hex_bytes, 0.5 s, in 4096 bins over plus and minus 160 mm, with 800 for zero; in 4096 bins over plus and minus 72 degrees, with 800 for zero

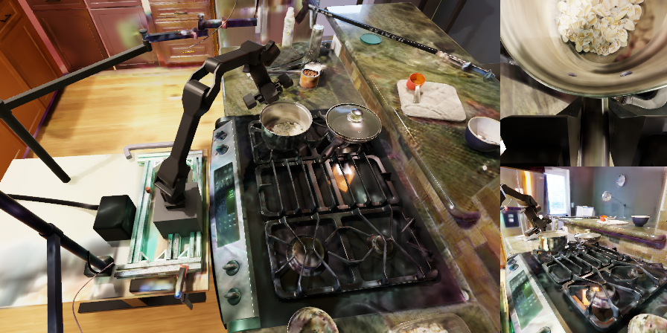R 92 703 827, 41 91 -3, -87 38 -31, 13. Camera 1019, 0 80 60, 100 0 0

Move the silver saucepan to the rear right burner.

8F5A6E6ED8D87FE512FFF
